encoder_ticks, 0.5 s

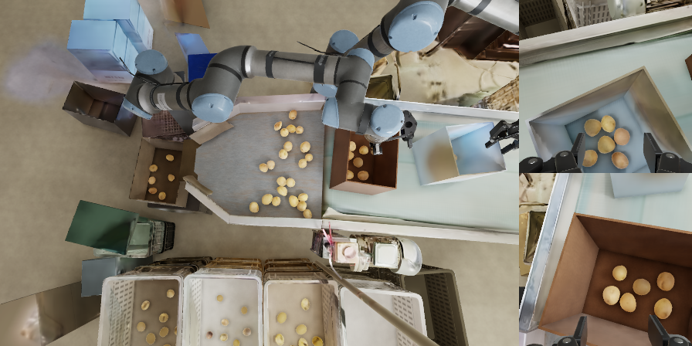R joints -24 -146 -16 -96 105 -21, 417 389 787, -15 27 -95, 99 -1 -16, 59. L joints -28 -109 -77 -89 66 88, 503 809 778, 33 -26 -91, -44 -89 10, 58. Camera 687 -26 1725, -19 2 -98, 11 99 -1
1774,382,1861,954,3240,1805,59,1727,803,1175,1041,2795,3046,58

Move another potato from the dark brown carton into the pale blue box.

done
